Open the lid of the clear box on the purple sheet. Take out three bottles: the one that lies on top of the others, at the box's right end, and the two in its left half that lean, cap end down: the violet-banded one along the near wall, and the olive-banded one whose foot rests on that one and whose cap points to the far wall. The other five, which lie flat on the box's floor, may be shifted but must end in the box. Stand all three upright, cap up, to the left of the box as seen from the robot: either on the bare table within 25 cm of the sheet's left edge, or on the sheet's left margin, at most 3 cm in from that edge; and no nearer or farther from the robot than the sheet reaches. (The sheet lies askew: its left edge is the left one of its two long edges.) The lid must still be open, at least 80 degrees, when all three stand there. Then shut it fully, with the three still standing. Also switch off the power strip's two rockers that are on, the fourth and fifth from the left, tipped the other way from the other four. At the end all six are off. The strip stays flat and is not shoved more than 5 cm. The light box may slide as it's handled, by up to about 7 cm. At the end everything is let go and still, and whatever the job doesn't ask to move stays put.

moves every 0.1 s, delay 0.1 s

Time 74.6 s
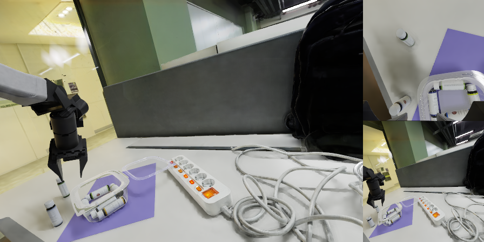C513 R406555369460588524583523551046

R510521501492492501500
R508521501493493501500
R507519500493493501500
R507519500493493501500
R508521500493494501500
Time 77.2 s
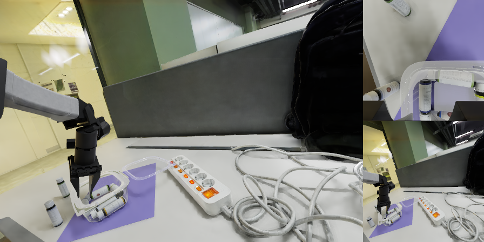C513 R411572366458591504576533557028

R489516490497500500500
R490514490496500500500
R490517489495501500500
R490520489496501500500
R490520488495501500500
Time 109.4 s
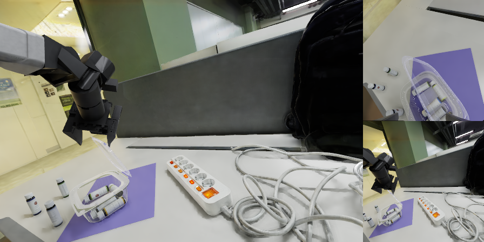C513 R428534364463566565592535516075

R474501477503502497500
R475507478503502498500
R478509479502502498500
R479514482501502498500
R481517485502502498500
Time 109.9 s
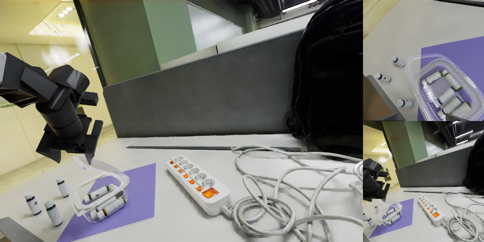C513 R419542357463566566592535516075

R486513488502502498500
R489518490500502499500
R493520495500502498500
R492523495499502499500
R494521495
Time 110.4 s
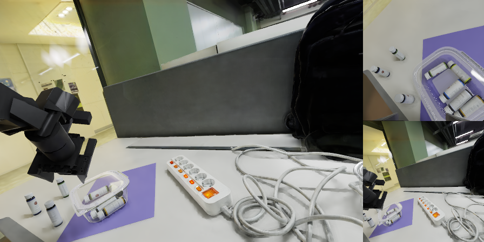C513 R414552354464566566592535516075

R495522495498501499500
R497519496
R497515498
R498512498
R499511499
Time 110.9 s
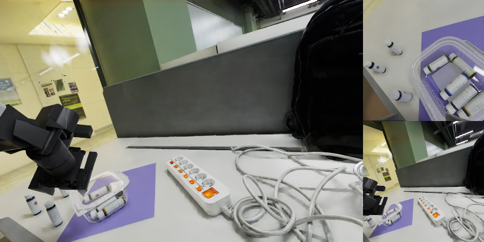C513 R412560352464567565592535515075

R500510499
R500507499
R501506499
R502506500500501499500
R503507500
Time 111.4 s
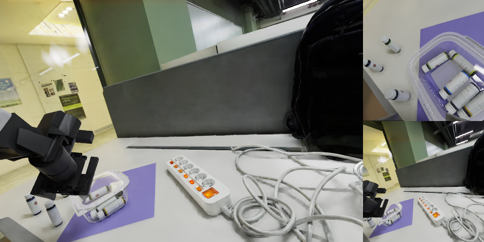C513 R412563352464567565592535515075

R503507499
R503505499
R502505498
R501505498
R501505498
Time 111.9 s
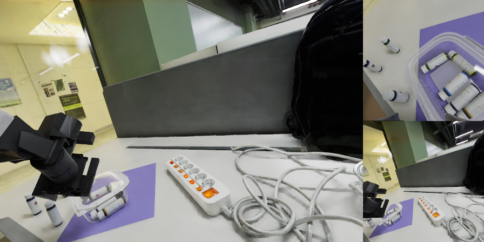C513 R412563353464566566592535515075

R501505497
R501505497
R501504498
R501504498
R503492500501501500500
R505479502503501499500
R507467504505500499500
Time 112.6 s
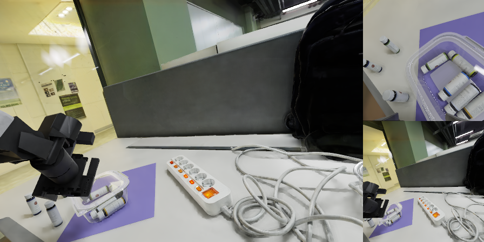C513 R412563352464566565592535515074

R509456508507500498500
R517442509510500497500
R524430509512499497500
R531424504514499496500
R534424501514497496500
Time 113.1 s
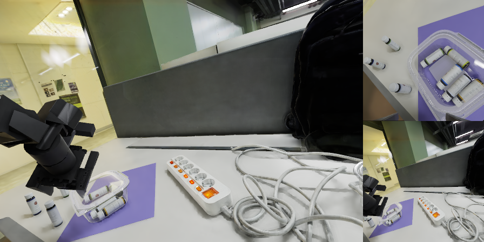C513 R418553347465569563592537510074

R526440500511496496500
R518455503510496496500
R510467503508495497500
R509471501507496498500
R510470503508497497500
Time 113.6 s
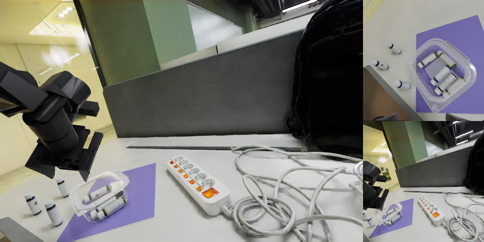C513 R424544344464569562592538510074

R510470504507498497500
R510471504507498497500
R509472506508498497500
R507474507508498497500
R505475507508498497500
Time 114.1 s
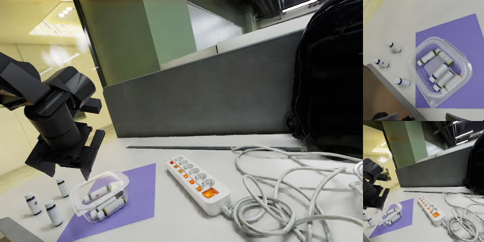C513 R426542342464570561592539510074

R505475508508498497500
R505475508508498497500
R505475508508498497500
R504479507507499497500
R502486503504499498500
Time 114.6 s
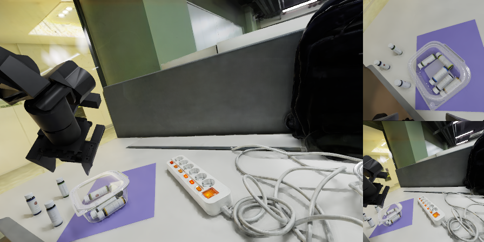C513 R428538344464568564592537513074

R500493501
R500498500
hold
hold
hold
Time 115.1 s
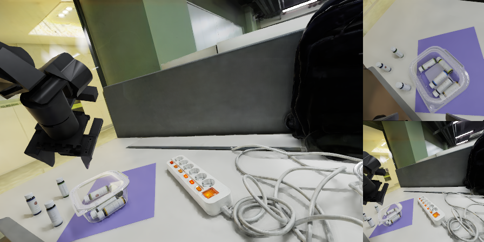C513 R428536344464567565592536514074

hold
hold
hold
hold
hold
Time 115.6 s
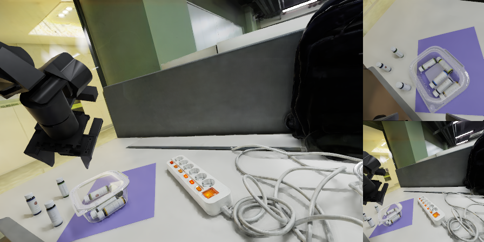C513 R428536344464567565592536514074

hold
hold
hold
hold
hold
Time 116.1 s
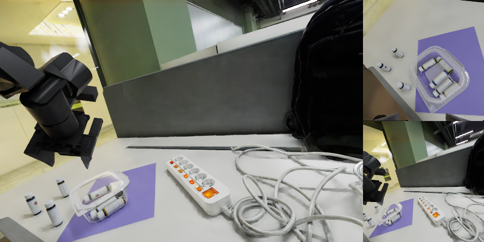C513 R428536344464567565592536514074

done
